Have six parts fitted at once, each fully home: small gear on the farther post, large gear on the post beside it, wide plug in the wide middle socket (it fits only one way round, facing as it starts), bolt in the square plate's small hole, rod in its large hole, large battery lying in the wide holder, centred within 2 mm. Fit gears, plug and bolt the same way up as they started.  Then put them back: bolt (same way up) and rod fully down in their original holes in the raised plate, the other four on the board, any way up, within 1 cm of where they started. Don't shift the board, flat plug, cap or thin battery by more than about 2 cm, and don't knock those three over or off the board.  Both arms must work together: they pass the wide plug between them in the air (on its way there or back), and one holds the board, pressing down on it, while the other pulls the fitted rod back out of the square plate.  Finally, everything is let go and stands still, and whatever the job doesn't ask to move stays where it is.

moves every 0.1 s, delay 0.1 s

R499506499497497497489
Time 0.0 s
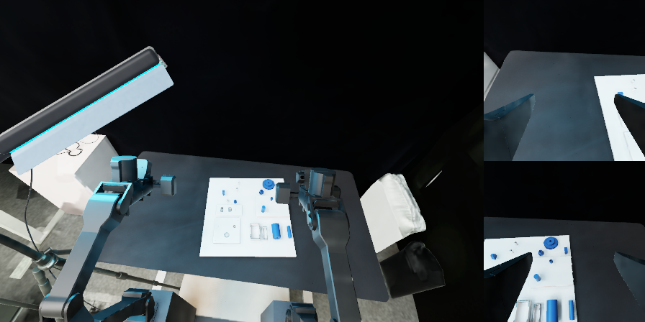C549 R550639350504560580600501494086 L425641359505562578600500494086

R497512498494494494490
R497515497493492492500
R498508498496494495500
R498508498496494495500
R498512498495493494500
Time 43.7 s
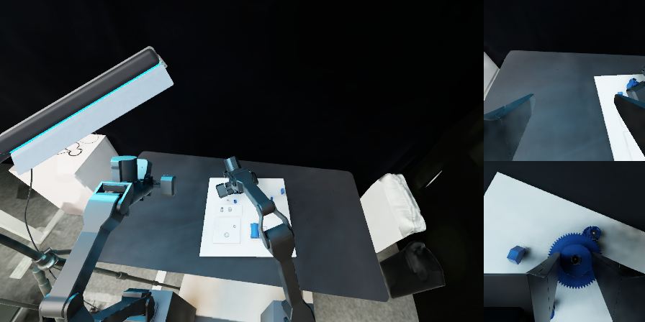C549 R495703392490588546594493535029 L425641359505562578600500494086

R499505499498499505490
R500506499497500506490
R501505500498500504490
R501503501
R500506500
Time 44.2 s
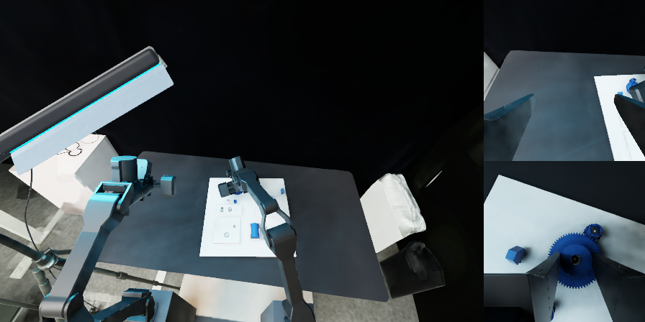C549 R495704392484588544594500534029 L425641359505562578600500494086

R500507500
R500505500
R499503499
R499503499
hold
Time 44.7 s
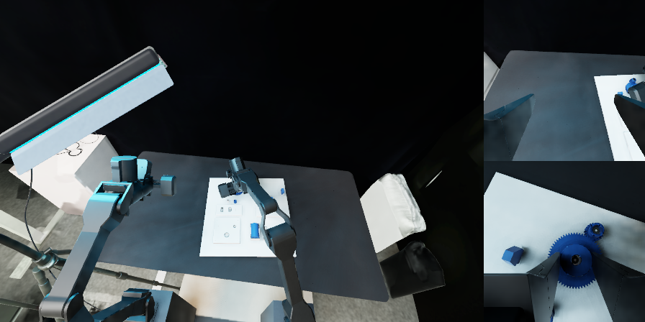C549 R495705392484588544594500535029 L425641359505562578600500494086

hold
R500501500499500500516
R500501499499500500515
R499500500500500500515
hold
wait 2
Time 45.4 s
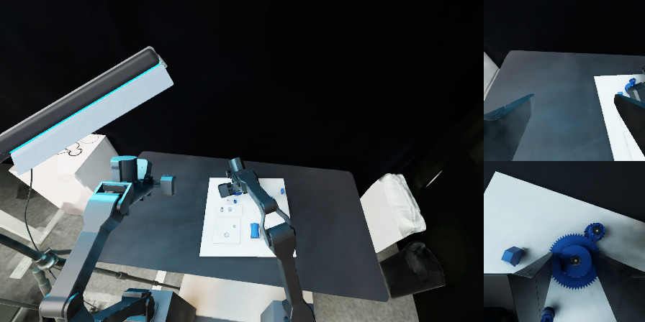C549 R495706392484588544594500535043 L425641359505562578600500494086

hold
R500494499
R501488499
R500490500
R505492500
R511494500500501500500
R515493500500502500500
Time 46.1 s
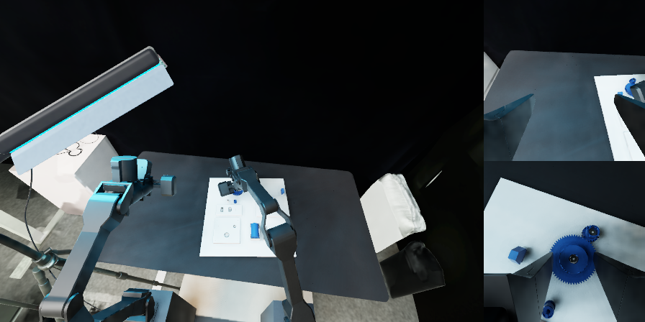C549 R497702392484589544594500534043 L425641359505562578600500494086

R513493499500502500500
R513495499500503500500
R514496499
R515497499499502500500
R516497499499502500500
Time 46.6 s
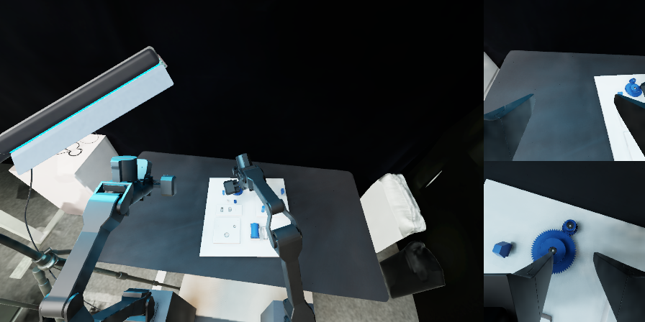C549 R504699391486589544595500530043 L425641359505562578600500494086

R514496500500503500500
R515497500
R515497500500503500500
R509498499
R510498500
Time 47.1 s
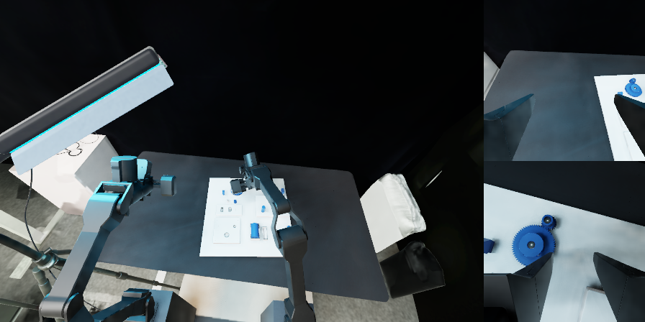C549 R511698391488589544597500526043 L425641359505562578600500494086

R512499499500502500500
R515499499500503500500
R515499500500503500500
R515498500
R515498500500503500500
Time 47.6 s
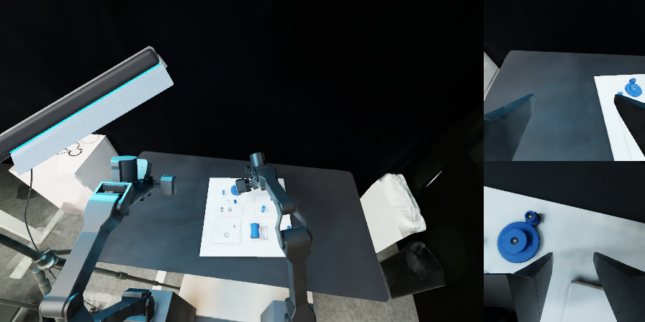C549 R517698391490589544597500523043 L425641359505562578600500494086

R516498499500503500500
R511498500
R511499499500502500500
R513499500500503500500
R516500500
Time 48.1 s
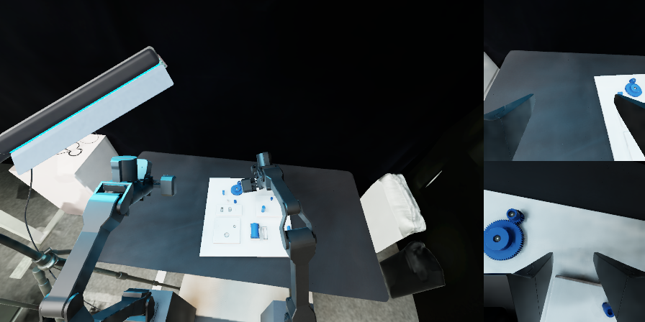C549 R524697390491589544598500519043 L425641359505562578600500494086

R515499500500503500500
R515500499500503500500
R515500499500503500500
R515499500
R512499500500502500500
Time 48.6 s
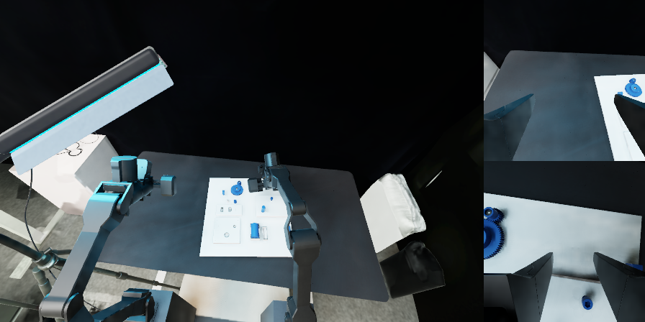C549 R531697390494589544599500514043 L425641359505562578600500494086

R511499499500502500500
R513500499499503500500
R515500500499503500500
R516500500500503500500
R513501500500502500500
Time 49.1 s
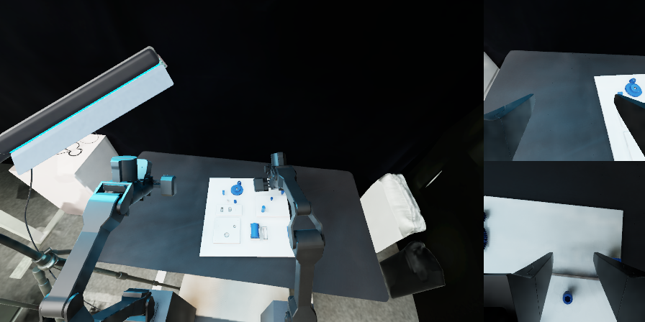C549 R538697389496590544600500509043 L425641359505562578600500494086

R512501499500502500500
R511499500500502500500
R510500500500502500500
R508499500
R508501499500502500500
